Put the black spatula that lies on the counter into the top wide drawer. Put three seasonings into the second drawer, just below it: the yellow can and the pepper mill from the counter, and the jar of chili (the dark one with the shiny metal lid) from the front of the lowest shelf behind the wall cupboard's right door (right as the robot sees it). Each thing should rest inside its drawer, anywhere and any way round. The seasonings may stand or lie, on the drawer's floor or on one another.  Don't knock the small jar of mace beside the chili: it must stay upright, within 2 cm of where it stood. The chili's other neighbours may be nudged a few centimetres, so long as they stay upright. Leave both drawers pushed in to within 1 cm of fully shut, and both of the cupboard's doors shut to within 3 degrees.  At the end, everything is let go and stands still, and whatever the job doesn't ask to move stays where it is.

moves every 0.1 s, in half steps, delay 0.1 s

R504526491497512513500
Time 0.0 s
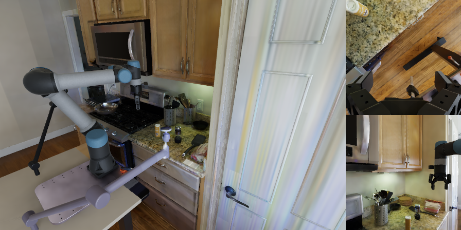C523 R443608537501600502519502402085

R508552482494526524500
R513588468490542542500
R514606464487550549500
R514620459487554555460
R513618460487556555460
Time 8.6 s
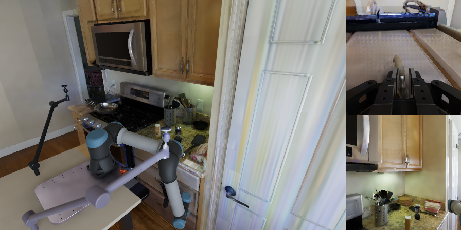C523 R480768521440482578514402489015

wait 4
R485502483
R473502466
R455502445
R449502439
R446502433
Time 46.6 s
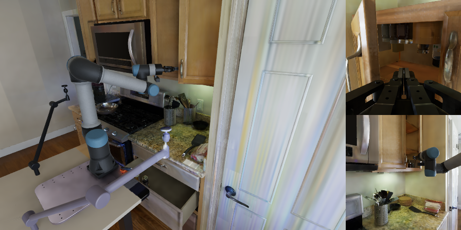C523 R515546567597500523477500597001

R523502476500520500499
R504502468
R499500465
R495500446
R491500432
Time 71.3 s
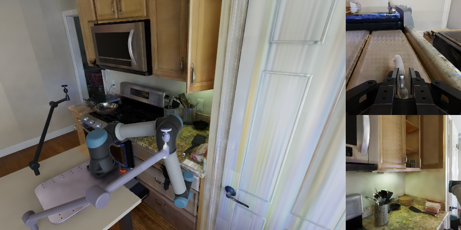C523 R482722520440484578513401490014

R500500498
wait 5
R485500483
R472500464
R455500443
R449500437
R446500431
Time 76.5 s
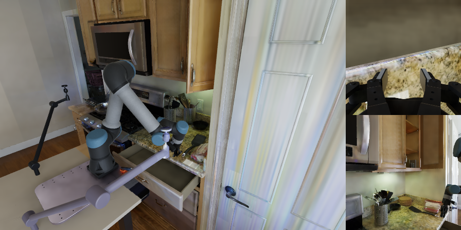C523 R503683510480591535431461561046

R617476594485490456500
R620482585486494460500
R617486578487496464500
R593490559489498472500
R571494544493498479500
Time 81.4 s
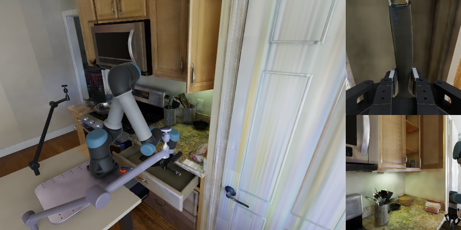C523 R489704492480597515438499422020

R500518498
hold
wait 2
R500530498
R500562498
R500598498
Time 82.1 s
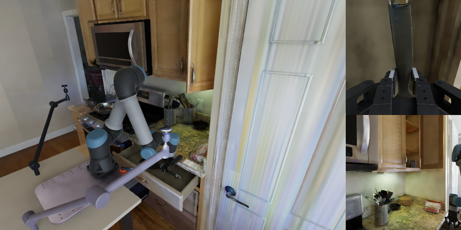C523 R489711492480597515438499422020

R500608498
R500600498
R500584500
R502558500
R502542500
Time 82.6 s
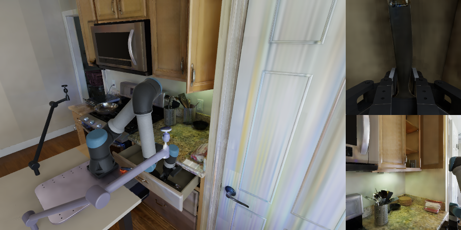C523 R489732492479597516438499422020

R502520500
R502508500
R502500500
hold
R502500500500500500516
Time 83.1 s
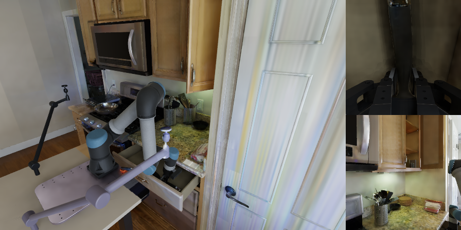C523 R489734492479597516438499422020

R502500500500500500516
R502500500500500500516
R500500498500500500510
hold
hold
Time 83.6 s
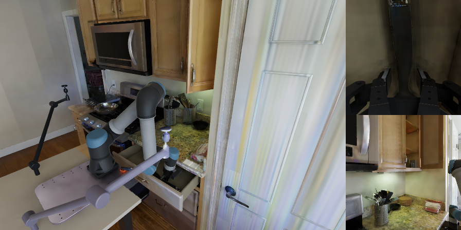C523 R489734491479597516438499422036

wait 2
R503472497
R505442495
R515410476506514499500
R521400460510528499500
R527394433519548501500
R527394419521556503500
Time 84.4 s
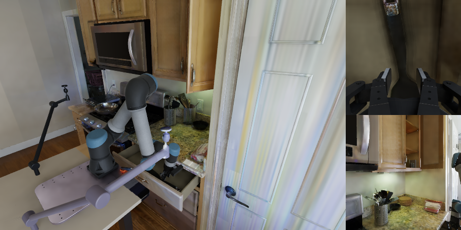C523 R492719487481596522429503429036

R516412399525564508464
R506428391526566512464
R492452380528566520464
R485464376528566522479
R487488390531560523494
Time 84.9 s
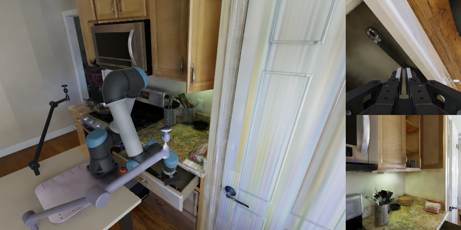C523 R493702463490587548404504473004

R490504410532558521500
R501532438536556520500
R508550451540560519500
R516572467544560518499
R518578475544560518499
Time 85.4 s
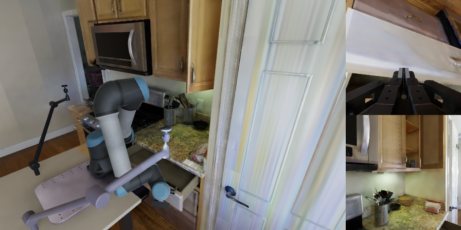C523 R493707446505569572402488519001

R521566493532544513499
R522548505521530509499
R521524517509512502499
R519514520504504501499
R515504519
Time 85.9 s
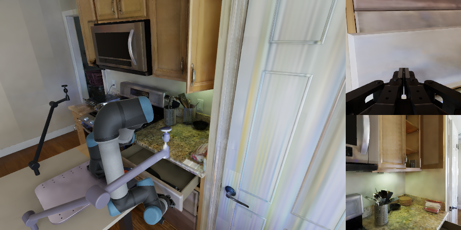C523 R497718446522555581412475540001

R513504517
R513502519
R516502523
R523500533
R529500542
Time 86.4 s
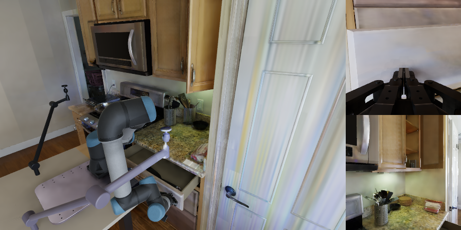C523 R501719450521555581412476540001

R544500559
R553502571
R563502585
R568502590
R568500590
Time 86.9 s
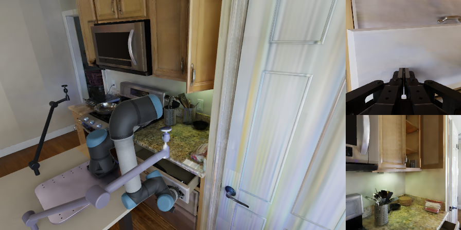C523 R513719466521555581412476540001

R566500589
R556500575
R550502566
R535502547
R526502539
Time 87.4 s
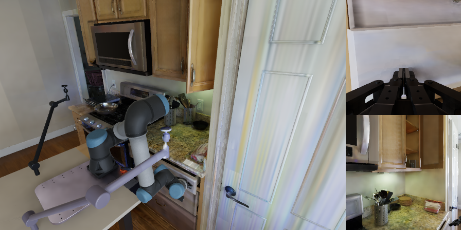C523 R525719480521555581412476540001

R519500526
R517502525
R510502514
R504502509
hold
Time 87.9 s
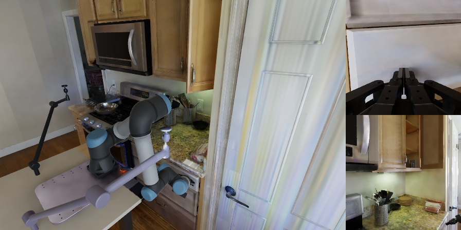C523 R529719485521555581412475540001

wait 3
R487486481500506506499
R473472459497510513499
R468444446495512514499
R475426449494510510499
R493398463495506497499
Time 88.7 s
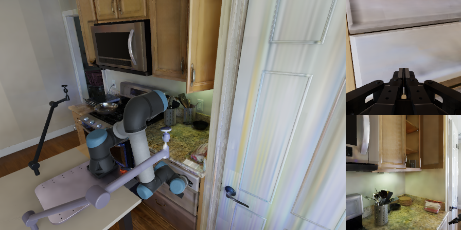C523 R524711478522558578416470546001

R506382476493502487499
R522360490493498479499
R527350493492496475499
R530344497493496473499
R528346497491496473499
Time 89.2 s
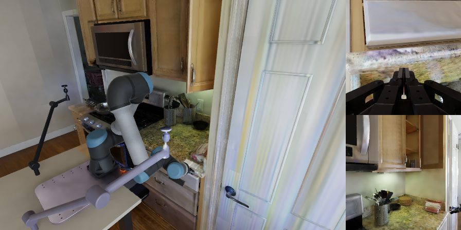C523 R528681475530558575413485546001

R529344499492496475499
R529344499492494475499
R529344501491494473499
R529344501491494473499
R525344502492496475499
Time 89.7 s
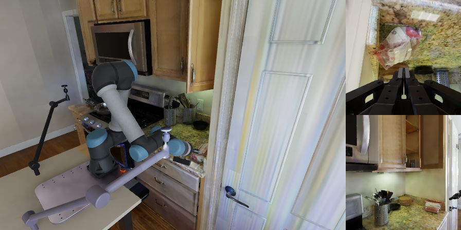C523 R534650475538556573410503544001

R523342502494496477499
R515342509497498478499
R510340514497498480499
R499342521500500484499
R494342524500502485499
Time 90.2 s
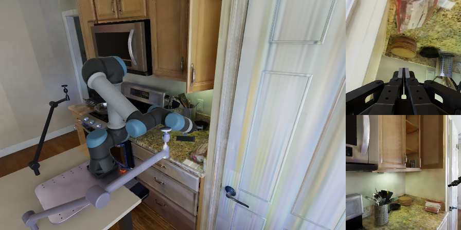C523 R538615476545552573411519541001

R486344528503504489499
R483344531504504491499
R481350532504502493499
R481356532504502491499
R479390532502502493499
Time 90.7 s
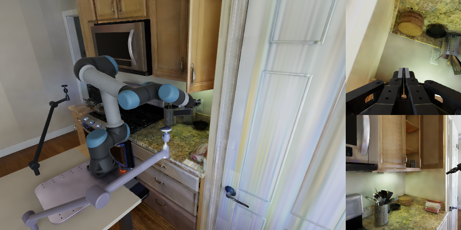C523 R536580483551546573414525544001

R478420534503502495499
R476458537
R476472537
R478488534
R479494530
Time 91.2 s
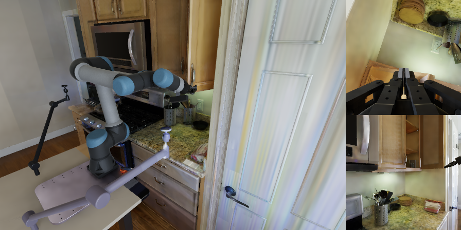C523 R531567490552543573415526545001

R476500537504504499499
R474500544508506498499
R464500563516510496499
R459498574517510494499
R457498581519510495499
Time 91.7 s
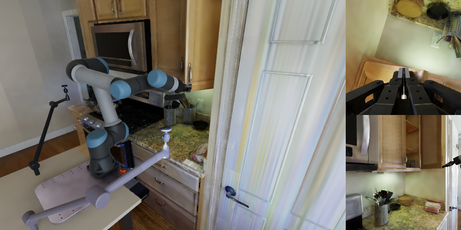C523 R526567500556538573417525551001

R464498579517510496499
R469500574516510496499
R473500573516508496499
R477500574516508496499
R480502575516508496499
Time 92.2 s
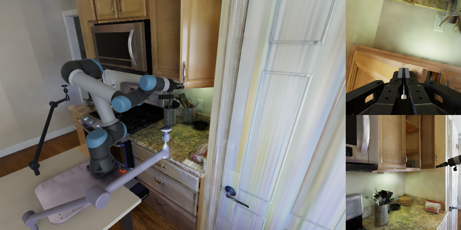C523 R519566517563526573422521560001

R482504585516510496499
R486502590517510494499
R493502611523510492499
R496502623525512492499
R505504635527512491499
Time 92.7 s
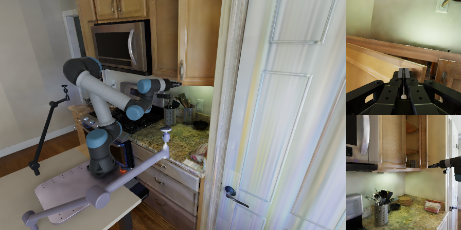C523 R516566538570512571428516568001

R513502635527512491499
R527500633526510489499
R535500629526512489499
R540500611522510490499
R539500597520508491499
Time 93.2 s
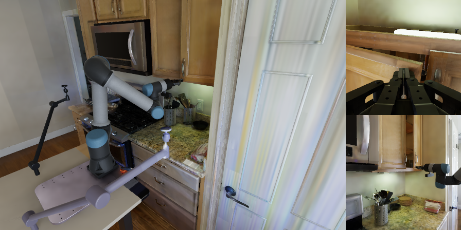C523 R522567571577490563437505577001

R534498570515506492499
R526500555511506493499
R519500534505504497499
R515500527
R510498514
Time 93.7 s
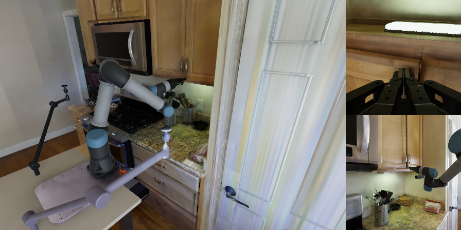C523 R527567583578482560440502580001

R504498507
hold
hold
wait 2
R479504483
R459508469
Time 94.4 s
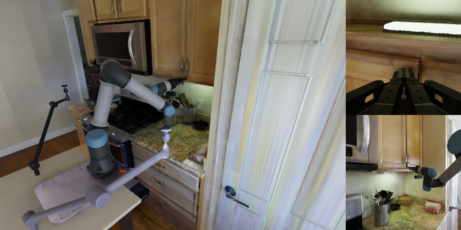C523 R528567584578482560440502580001

R431514445
R418516436
R425514439502500500540
R443508453502500500540
R471502474500500500540
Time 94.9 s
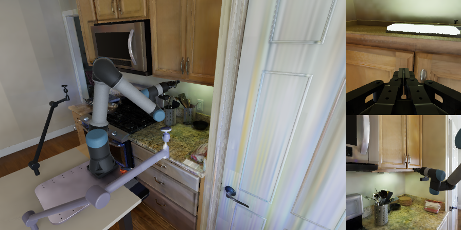C523 R512571572578482560439501579013

R486498487500500500540
R499498496500500500540
R499498496500500500540
R500498498500500500536
R500498498500500500524
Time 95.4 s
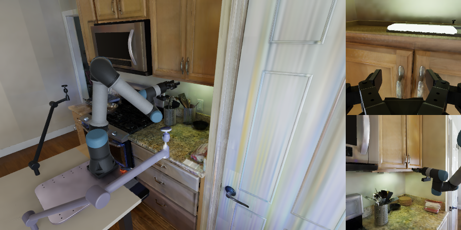C523 R511571571578483560439501579067

R500500498500500500512
hold
hold
hold
hold
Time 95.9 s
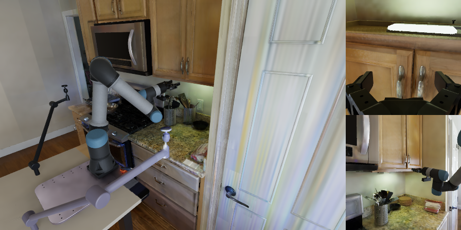C523 R511571571578483560439501579085

hold
hold
hold
hold
hold
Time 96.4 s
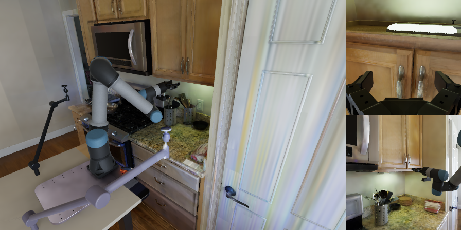C523 R511571571578483560439501579085

hold
hold
hold
hold
hold
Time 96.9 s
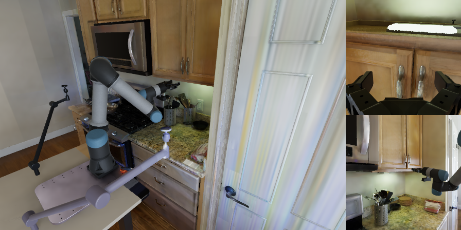C523 R511571571578483560439501579085

done
